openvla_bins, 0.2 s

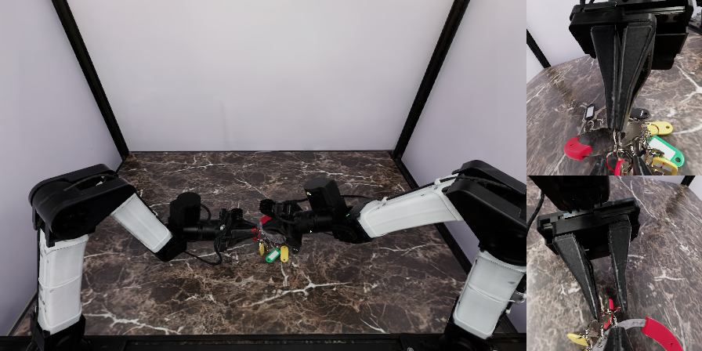R 11 137 701, -84 20 50, 15 -80 58, 2. L -29 150 716, 98 6 21, 7 84 -54, 19. Camera 656, 0 -76 -65

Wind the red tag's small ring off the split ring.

129 127 128 129 128 128 0 128 128 129 152 129 132 51
